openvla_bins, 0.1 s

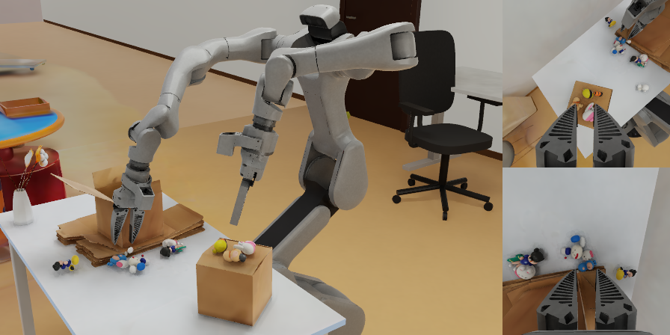R -386 214 1781, -26 90 35, -80 0 -60, 46. L -39 125 1505, -27 93 23, 9 -22 97, 40. Base. Camera 897, 0 -94 -34

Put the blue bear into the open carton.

126 135 131 129 128 127 132 128 128 128 128 128 128 88 128 128 128
